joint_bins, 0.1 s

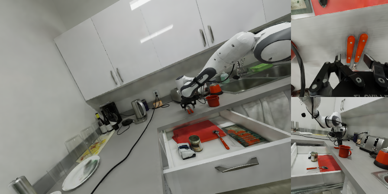R joints 1 58 -16 -60 2 127 49, 807 -155 20, 12 -22 -97, 82 57 -2, 64. Camera 390 633 413, 77 -62 -14, -62 -68 -38

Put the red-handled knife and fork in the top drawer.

128 127 128 127 128 129 128 193
